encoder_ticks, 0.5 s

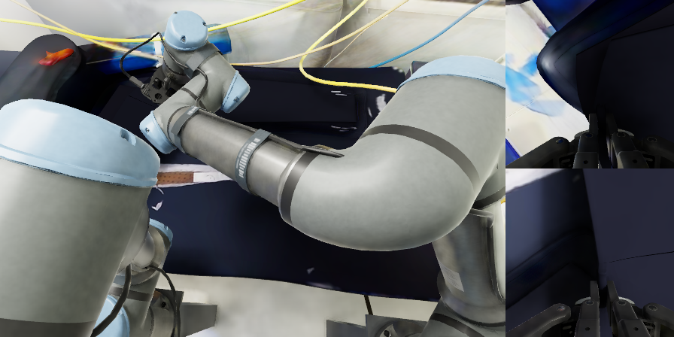R joints -35 -129 -75 -41 97 -104, 559 321 150, 16 43 -89, 31 84 45, 9. L joints -7 -73 -131 -67 90 33, 168 620 153, 0 0 -100, 77 -64 0, 9. Camera 72 1 758, 44 10 -89, 11 -99 -6
1653,586,1197,1587,3147,869,9,1973,1220,561,1291,3075,2419,9

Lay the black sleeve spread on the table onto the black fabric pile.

1645,387,1502,1505,3233,741,0,2003,1192,544,1337,3076,2306,0
